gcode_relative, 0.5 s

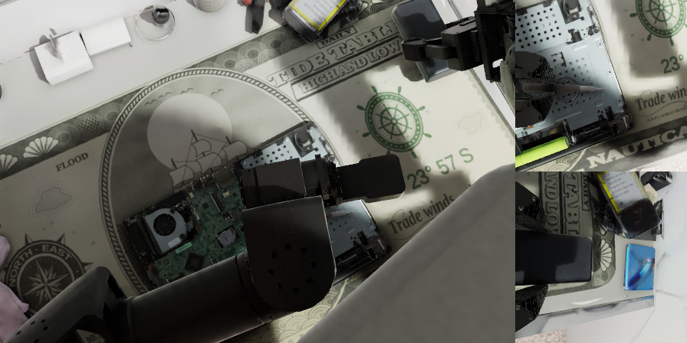R 454 -371 36, 56 -1 -83, -3 -100 -1, 67. L 262 -54 50, -5 -16 -99, -96 28 0, 10. Camera 162 67 870, 23 -10 -97, -41 -91 0

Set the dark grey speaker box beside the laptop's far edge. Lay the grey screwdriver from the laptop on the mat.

T1 G91 G1 X-16.9 Y127.1 Z18.9 A0.0 B-0.3 C30.1 S26.1
T2 G91 G1 X-8.8 Y101.6 Z8.2 A0.0 B-0.2 C-18.8 S0.0
